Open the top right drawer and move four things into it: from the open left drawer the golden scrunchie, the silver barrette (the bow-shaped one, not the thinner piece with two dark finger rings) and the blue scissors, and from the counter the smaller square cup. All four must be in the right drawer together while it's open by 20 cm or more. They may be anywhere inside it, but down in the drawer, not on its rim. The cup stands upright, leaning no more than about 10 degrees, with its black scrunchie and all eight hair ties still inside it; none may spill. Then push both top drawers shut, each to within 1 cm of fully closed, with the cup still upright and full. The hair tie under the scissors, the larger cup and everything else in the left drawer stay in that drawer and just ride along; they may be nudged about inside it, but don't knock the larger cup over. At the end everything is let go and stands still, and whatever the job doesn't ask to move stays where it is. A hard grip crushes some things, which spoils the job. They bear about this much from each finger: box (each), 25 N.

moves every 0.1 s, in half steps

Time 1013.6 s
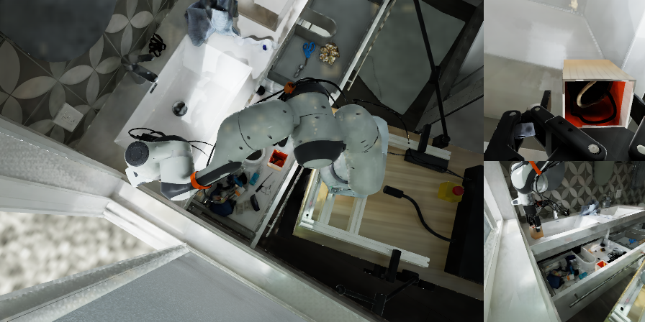C578 R434789299501600500596499473088e545681314

R506502501
R506496501
R506494501
R505492503
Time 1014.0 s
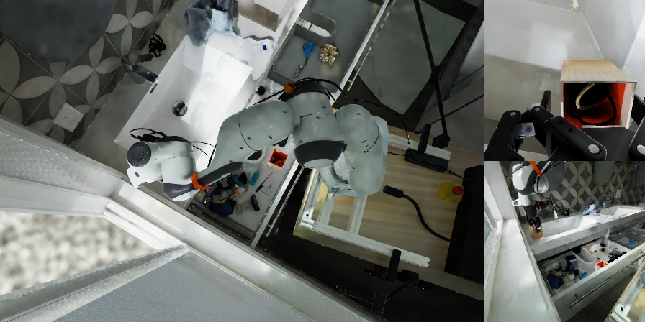C578 R434790299501600500596499472088e546681314

R505494503
R503496502
hold
hold
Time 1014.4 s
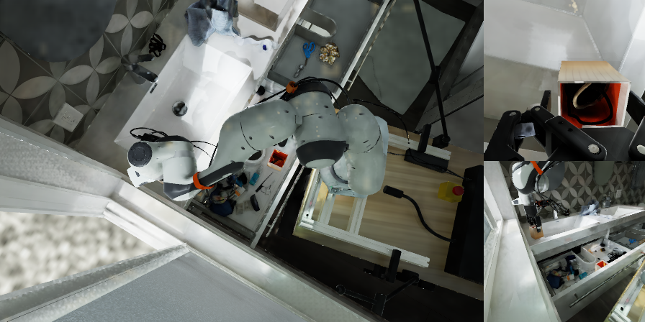C578 R435788300500600500596500472088e547680314

hold
hold
R497502501499500502476
R497502501499500502476
R498502499500500500480
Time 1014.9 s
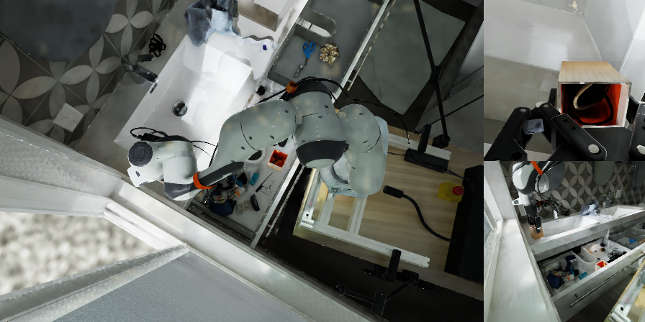C578 R435789300500600500596500472070e547680314

R498500499500500500489
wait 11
R499482502
R501464503
R502446504
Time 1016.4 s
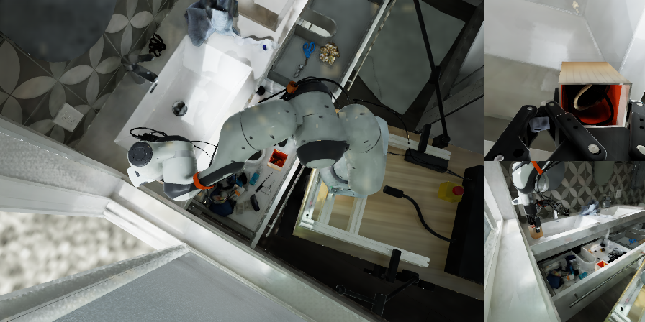C578 R435787300499600500596501472065e547680314

R504434505
R507444504
R508462503
R509480501
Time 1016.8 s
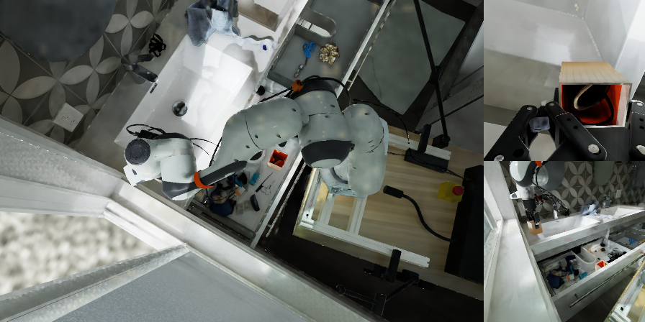C578 R434781300498600501596502472065e549678314

R509490501
R509492501
R504492500
R503492499
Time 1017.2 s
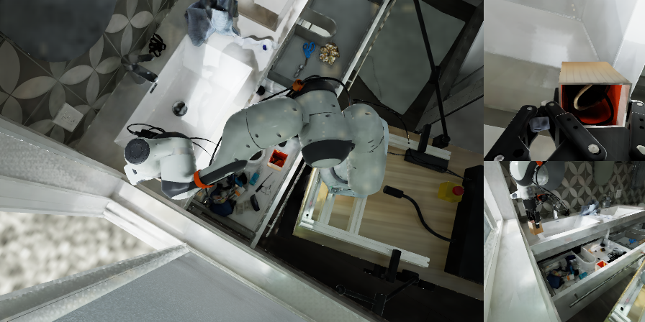C578 R435780301500600501596501472065e549678314

R502494497
R502496497
hold
hold
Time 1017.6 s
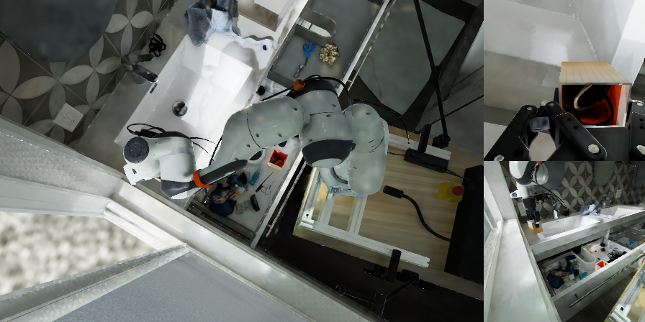C578 R435780300500600500596500472065e550678314

hold
hold
R513488525500504500500
R527474547500510500500
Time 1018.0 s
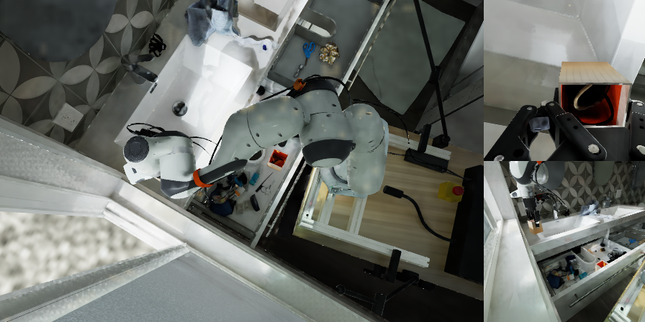C578 R436779301500600500596500471065e550677314

R527474547500510500500
R540480560500514500500
R553490566500516500500
R564498575503520499500
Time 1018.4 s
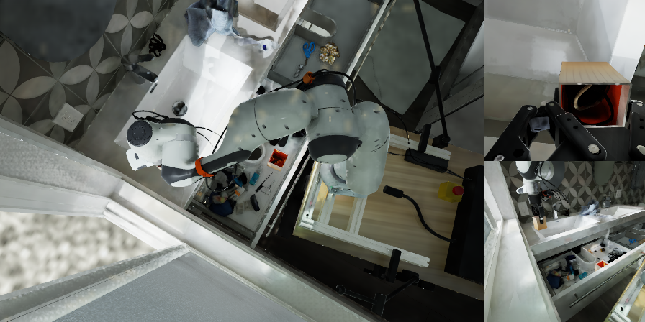C578 R440775310501600499594499465065e554674316

R553502559502516501500
R553502562503518502500
R552502563502520504500
R556504573502524504500
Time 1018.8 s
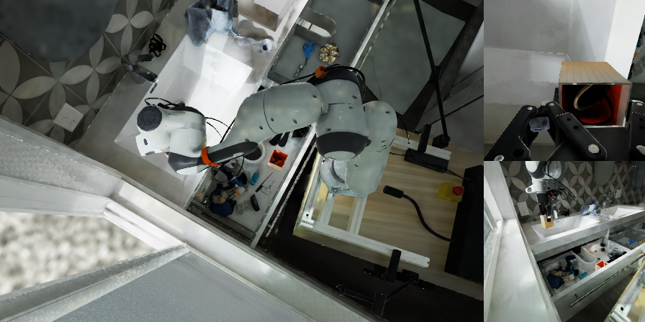C578 R447775320502600499590497457065e559671317

R547504560501522506500
R550504564501524506500
R551504565503524507500
R556502573504526505500
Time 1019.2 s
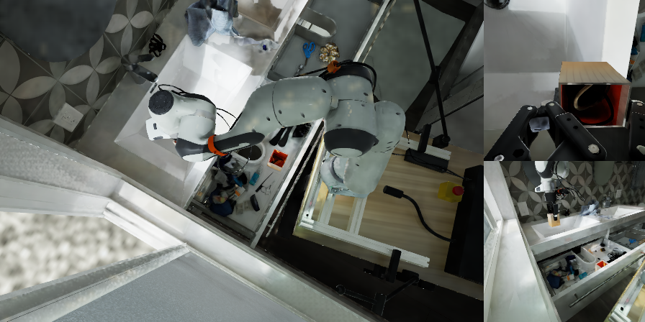C578 R453775330502600499586497449065e564668318

R547502560504522505500
R549502561504524505500
R550502564504526505500
R554502572504528505500
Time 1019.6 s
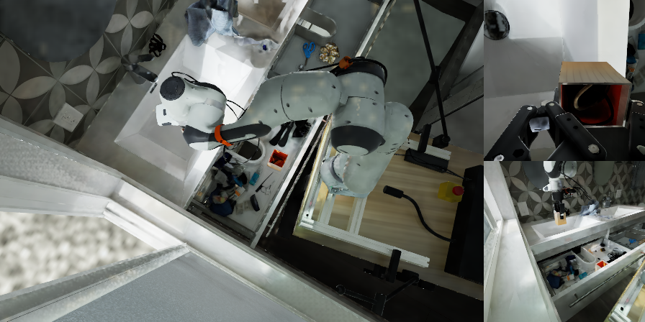C578 R460775341502600499580497440065e569666319

R544502558501524506500
R546502562501524506500
R548502563504526505500
R553502573504526505500
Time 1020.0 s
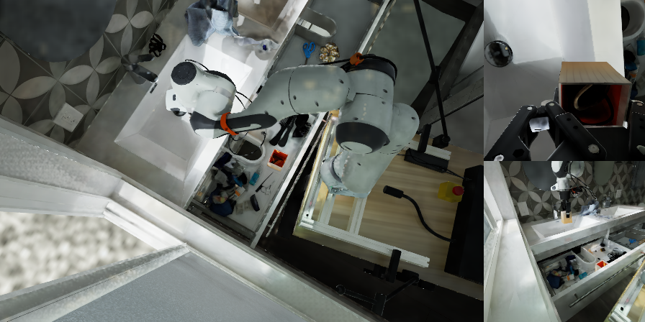C578 R467775351502600499574497432065e572665319

R544502558504522505500
R547502560504524505500
R550502560504526505500
R556504568504528505500
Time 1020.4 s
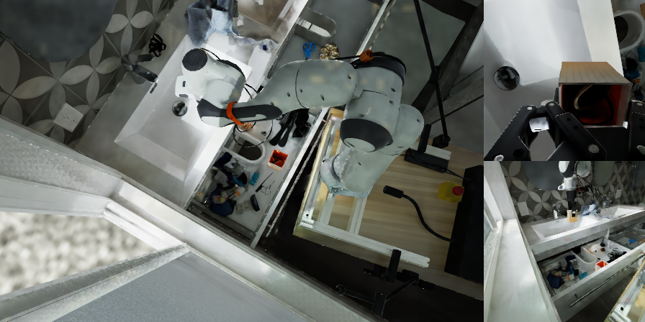C578 R474775361502600499566497425065e576663320

R548504556504524505500
R550504555504524505500
R554504557504526505500
R562504563504528505500
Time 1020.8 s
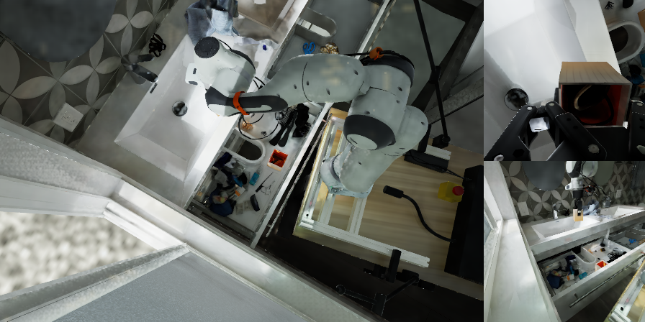C578 R482775370502600499558498419065e579663321

R551502551504524505500
R555502551504524505500
R558502550504526505500
R566504557504528505500
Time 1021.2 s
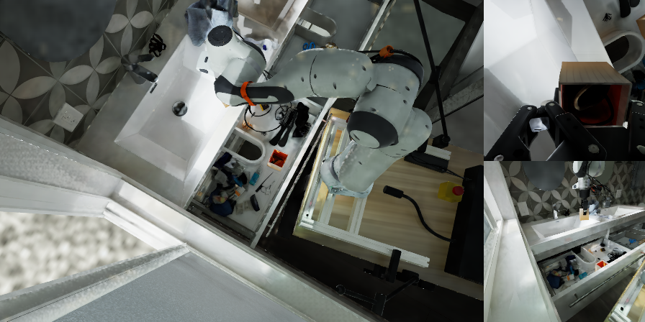C578 R490775378502600499549498413065e582662321

R555504548504524505500
R557504548504524505500
R563506546504526505500
R571506552504528505500
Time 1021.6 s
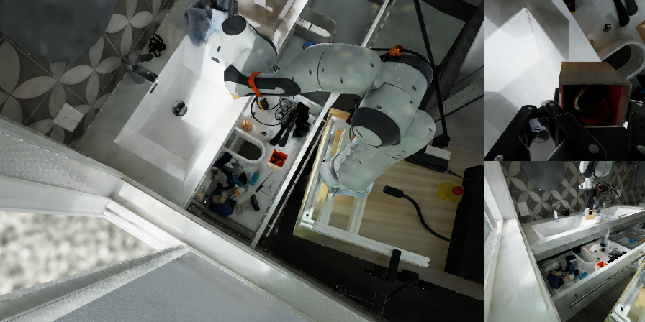C578 R499776386502600498540498408065e585661321

R559504542504524505500
R562504541504524505500
R564504540505526503500
R573506546505528503500
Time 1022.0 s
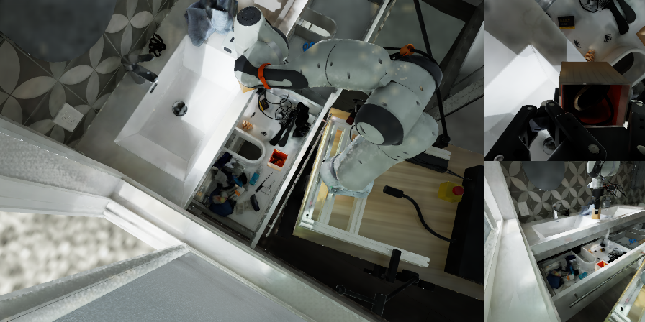C578 R509776393502600498530497405065e588660321

R561506538505524503500
R566506539505524503500
R570506539505524503500
R580508543506526501500
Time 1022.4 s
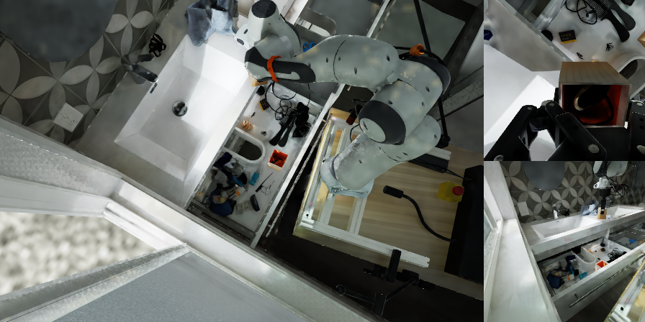C578 R519777399501600497520497402065e591660321

R566506534506522501500
R569506536506524501500
R573506538508524503500
R581508544509526501500
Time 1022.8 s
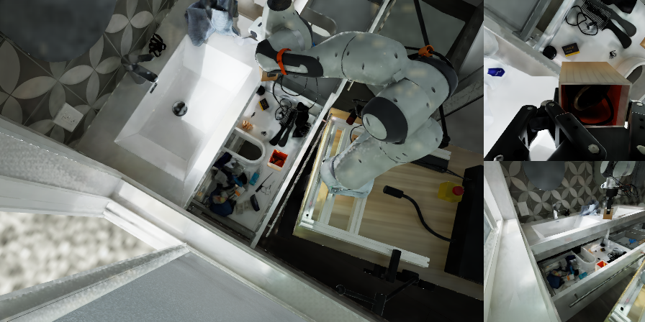C578 R530778405500600497509497400065e594660321

R568508535507522500500
R571510537507522500500
R573514538507522500500
R583518545508524498500
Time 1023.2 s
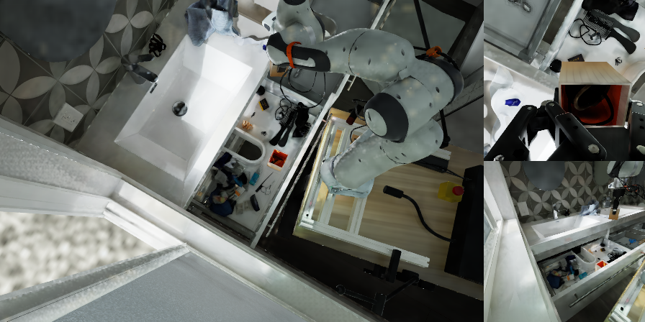C578 R540779410500600497499497400065e596659321

R568516538508520498500
R570520539508522498500
R571526542508522498500
R579532547507524497500
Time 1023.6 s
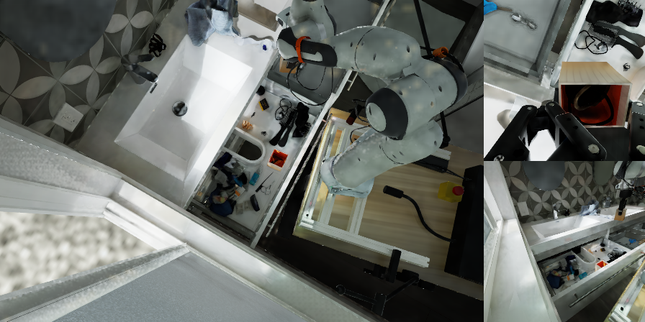C578 R550781415499600497489497401065e597660322

R566530541507520497500
R565538543507520497500
R567544544507520497500
R572550547505522496500
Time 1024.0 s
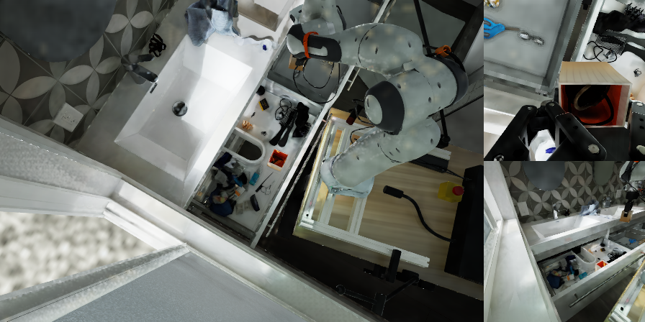C578 R561785420499600498480498402065e597660325

R560544540505518496500
R559548542504518498500
R560552544506518499500
R565558550506518499500
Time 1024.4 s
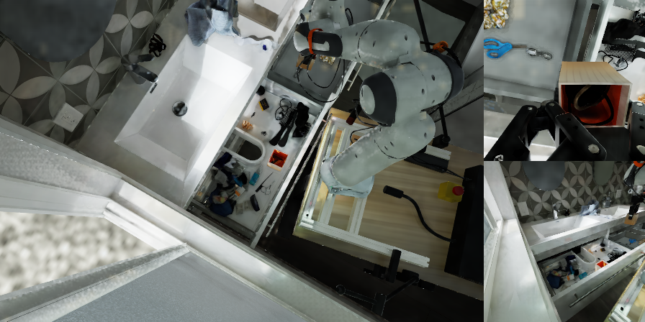C578 R570791425499600498471498404065e596661329

R555550544504514498500
R559552546504514498500
R560554552504516498500
R568558557504518498500
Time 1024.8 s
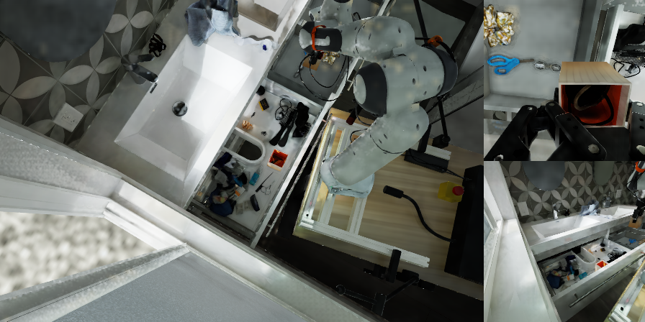C578 R579798428499600498463498407065e593663335

R557550552504514498500
R555558551505512496500
R552566549505512496500
R555576551505512496500
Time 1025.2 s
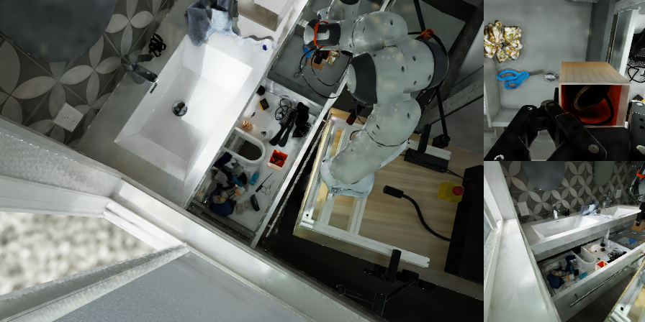C578 R586805433498600499456498410065e591666342

R548566544503510495500
R541576540503506495500
R531584538502506497500
R525596535504504498500
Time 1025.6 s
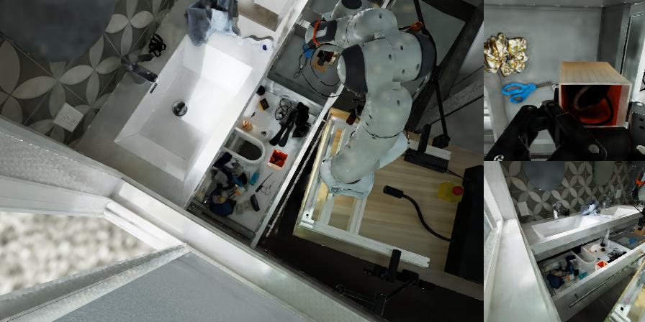C578 R592815436498600498452498412065e588671350

R523582531505504496500
R520588529
R515592526
R511600524
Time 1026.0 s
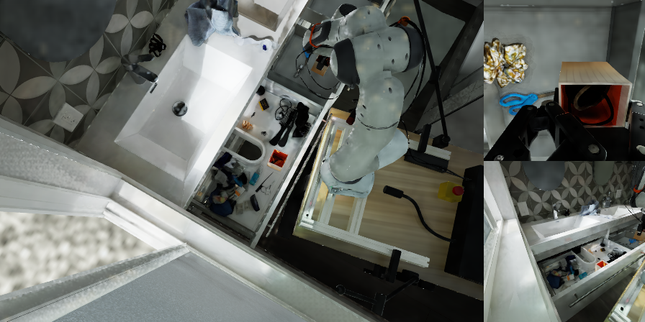C578 R594827437499600499451498413065e586677359

R511584524
R512588522
R510588522
R510588522
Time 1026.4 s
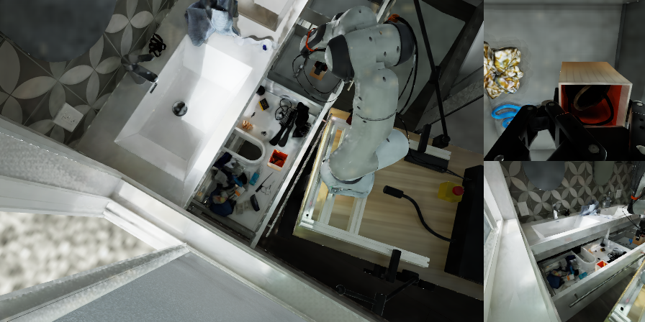C578 R594839437499600498451498413065e585684366

R509582520
R509562520
R508552521
R506544520
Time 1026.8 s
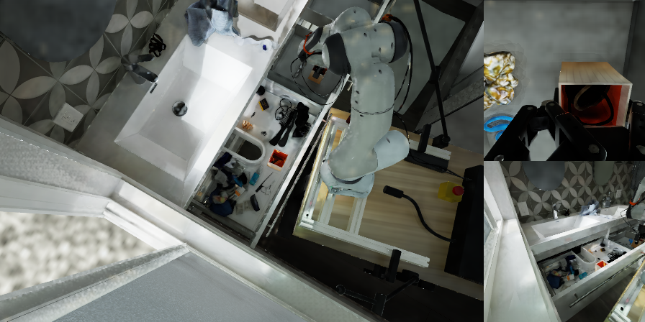C578 R594847437499600498451498413065e585690372

R506542520
R508538517
R507536516
R508534514
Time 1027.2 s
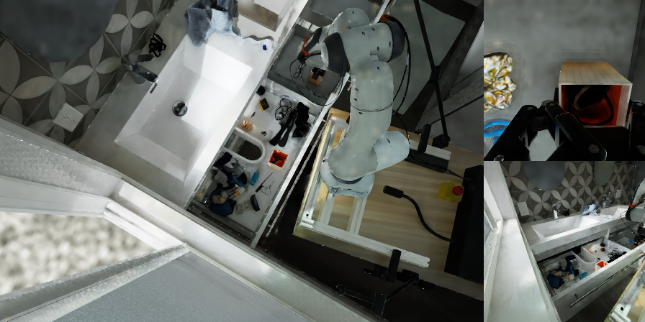C578 R594851438499600498451498413065e585693374

R507532516
R508532514
R508528514
R508522514
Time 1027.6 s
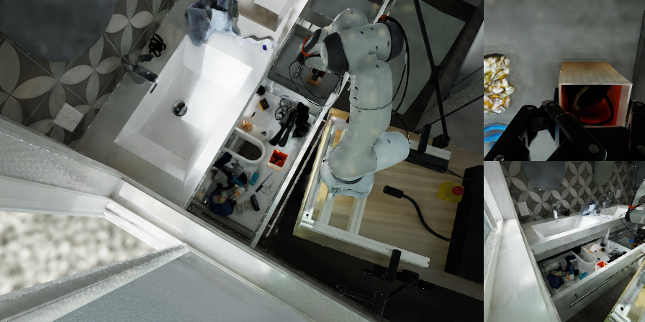C578 R594854438499600498451498413065e585695375

R508518514
R506514513
R506512513
R505510510
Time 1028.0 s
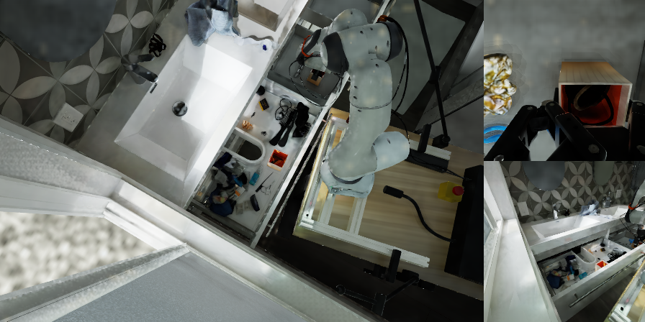C578 R595855439500600499451499413065e585696376

R503508507
R502504504
hold
hold
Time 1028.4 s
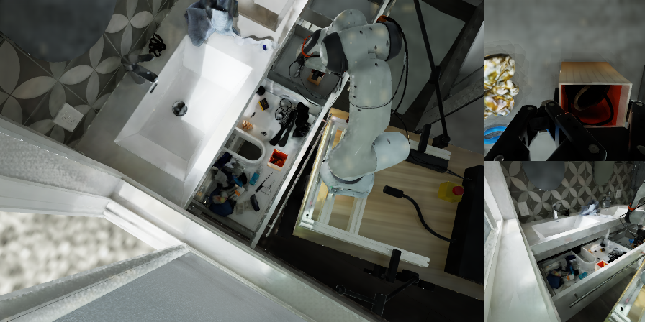C578 R595856440500600500451500413065e586697377

hold
hold
R500500500500500500523
R500500500500500500523
R501500498500500500520
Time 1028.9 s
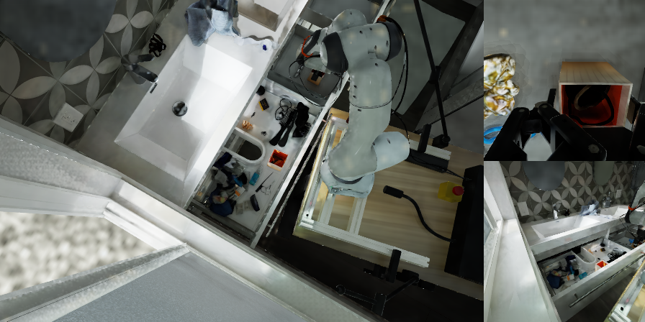C578 R595856440500600501451501413081e586697377

R499500497497500501511
hold
hold
hold
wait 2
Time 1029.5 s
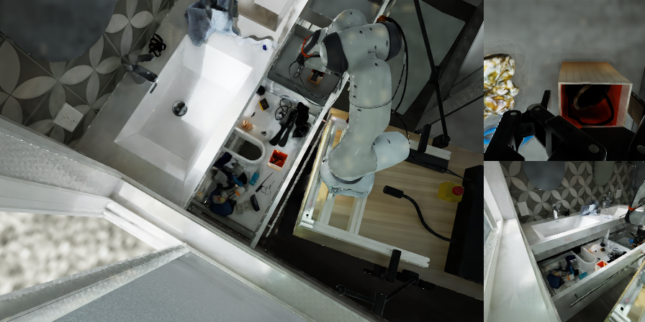C578 R595856440500600500451500413088e586697377

hold
hold
hold
R503464499
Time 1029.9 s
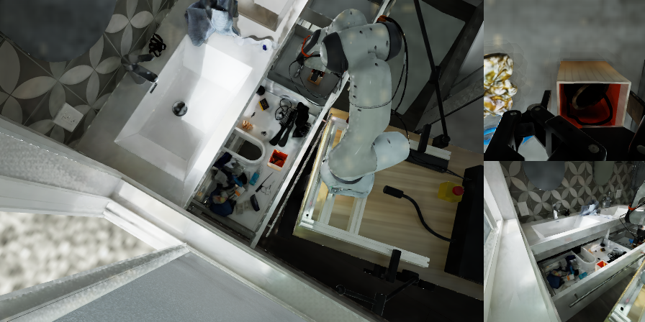C578 R595856439500600499451499413088e586696376

R503432499
R503386499
R498350496
R493328484
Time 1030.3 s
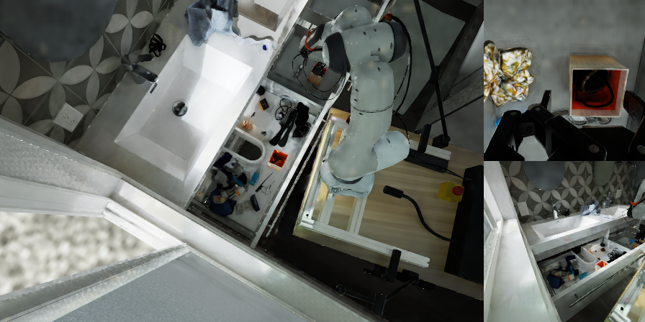C578 R597844443500600500452499412088e586690371

R491320473
R495324452502502501500
R503332436
R513370411503504507500
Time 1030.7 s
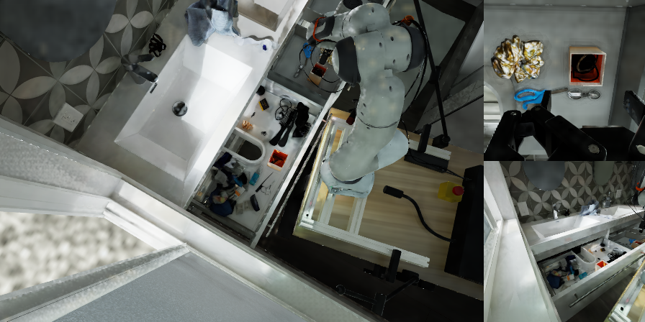C578 R597820443499600501452500412088e588675357

R521404395504504509500
R525430384505504510500
R515456404503500507500
R517470405505500508500
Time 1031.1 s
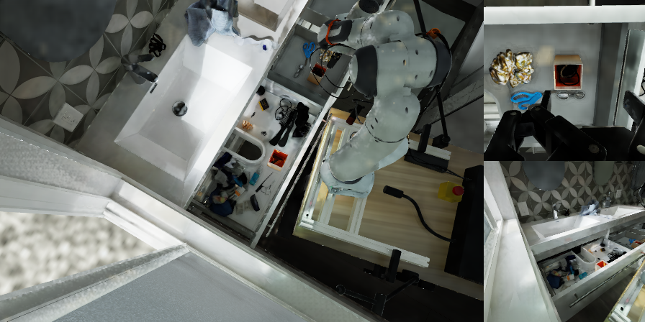C578 R601810431495600501450498414088e595666344

R521480407508500510500
R530486399510500511500
R523488418511500509500
R522486415511500509500
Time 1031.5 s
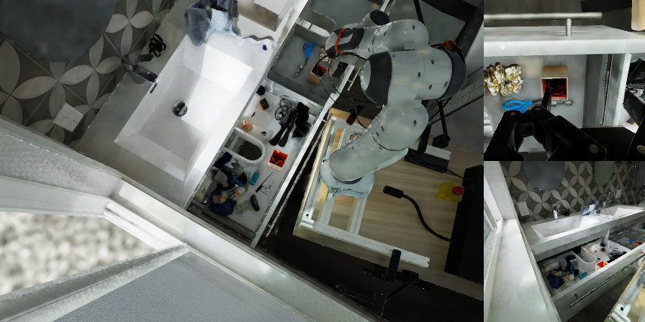C578 R606809419491600502450497414088e599663336

R519486413513500510500
R524486404513502513500
R517486421511502512500
R519486417513502513500
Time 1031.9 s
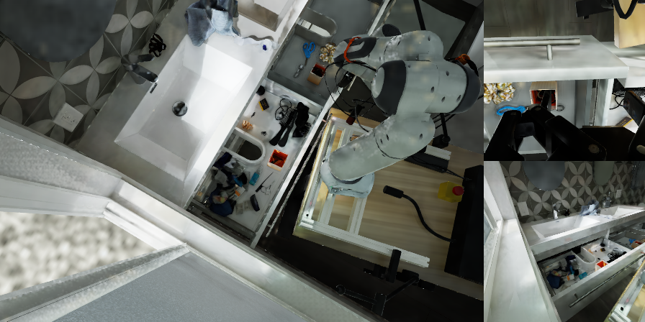C578 R611810410488599504449497414088e604661329

R518488415513502513500
R522492405515502514500
R514492424514502511500
R499516438517502515500
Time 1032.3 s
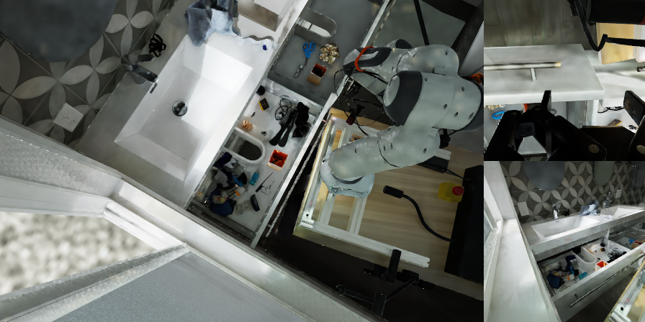C578 R616810398481598508448497414088e609659320

R486534454517502518500
R483550459515502517500
R489554465510500511500
R497554475507500504500
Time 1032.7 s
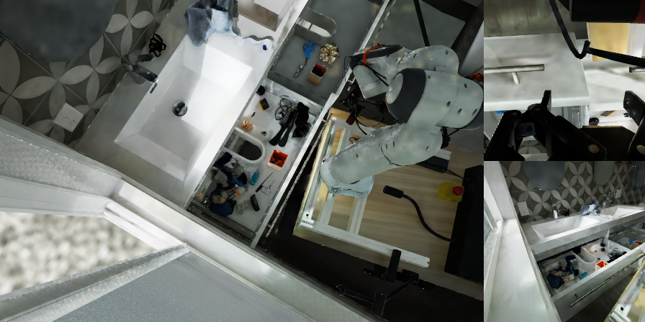C578 R613814393470594515447497415088e610660321

R501548484
R501542494503498499500
R503534499
R507530500501498498500
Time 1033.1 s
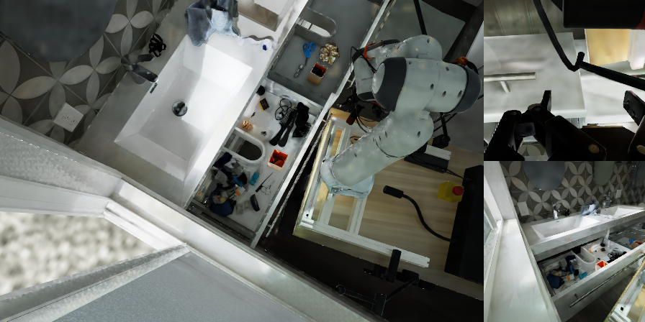C578 R611820391468593518447498415088e604661331

R506528499500500500500
R505526496
R503526495
R506522494
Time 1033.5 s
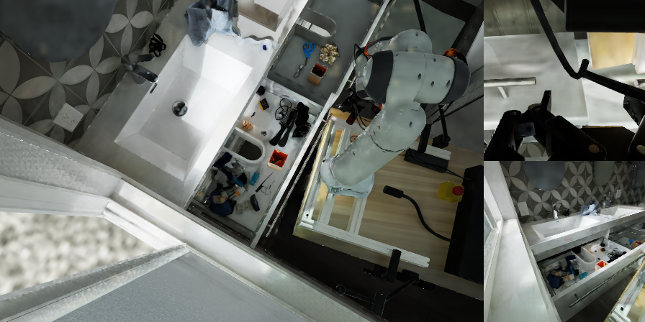C578 R611823392466592519447498415088e600663336

R506516494
R504510493
R504508493
R501506494
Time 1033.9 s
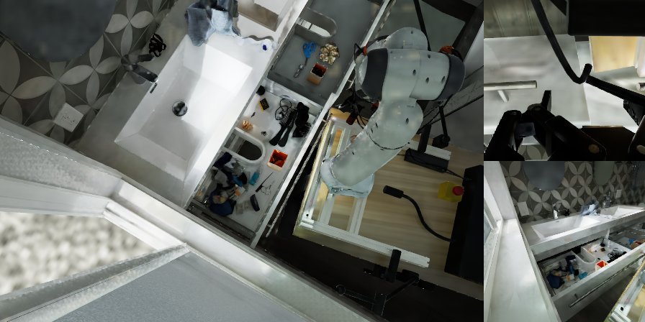C578 R611824392467593518447498415088e598664338

R503506492
R501504494
R501504494
R501502494
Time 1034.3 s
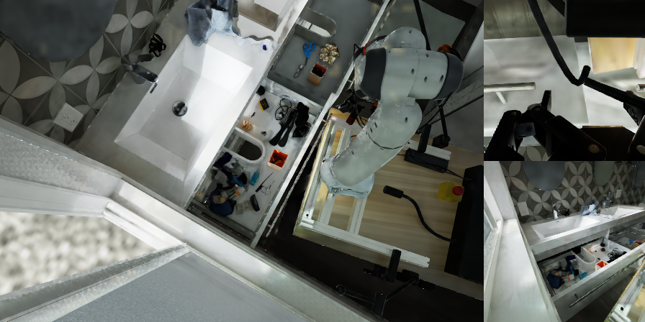C578 R611825392467593518447498415088e597664339

R502500497
R502500497
R504498498
hold
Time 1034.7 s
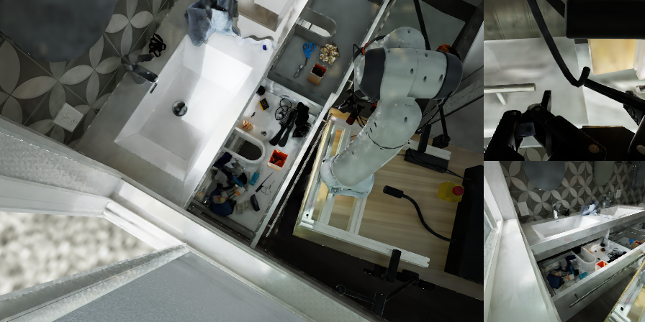C578 R611825391468593518447498415088e597664339

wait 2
R498498496
R498498496
R497498498
hold
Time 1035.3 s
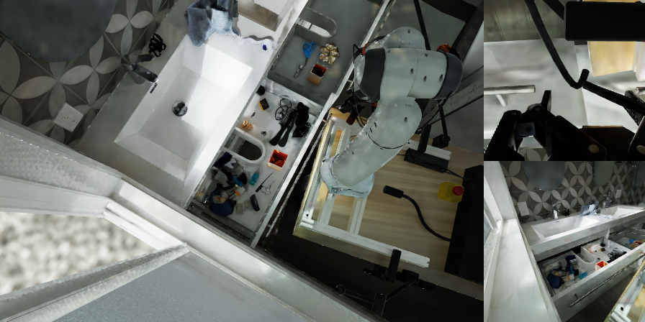C578 R612825391468593517447498415088e597664339

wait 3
R487498506
R475498513
R467500519
R462500523
R462500526
